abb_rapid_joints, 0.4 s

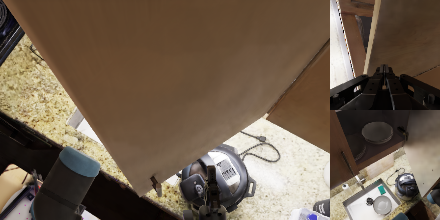R joints -267 -74 96 -150 45 228, 334 -434 741, 69 47 56, -45 -32 83, 1. Camera 131 -411 1825, 26 15 -95, 51 -86 0
MoveAbsJ [-266.7,-74.2,96.3,-149.7,44.6,227.9], vmax, fine, tool0;
g_MoveTo 1.2;

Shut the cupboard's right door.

MoveAbsJ [-264.3,-74.3,96.4,-150.6,48.2,225.1], vmax, fine, tool0;
g_MoveTo 0.2;
